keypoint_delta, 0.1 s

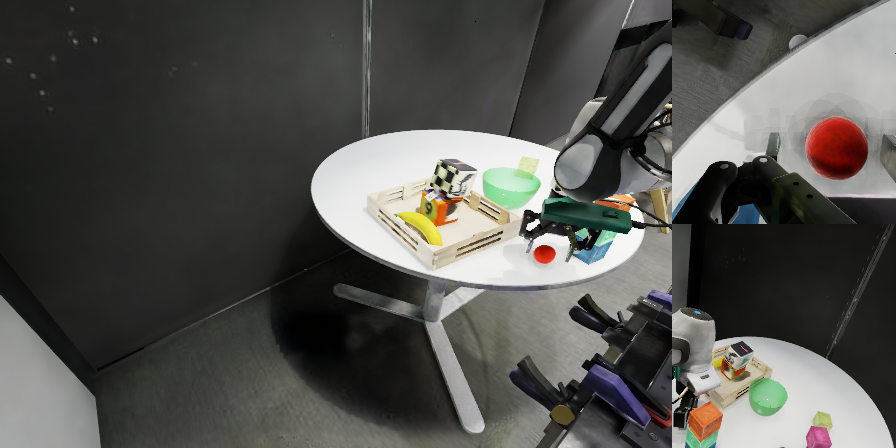R 466 501 568, 2 100 0, -90 1 44, 74. Camera 525, -2 57 82, 100 4 0

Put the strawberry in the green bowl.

R500502501501502502492499503
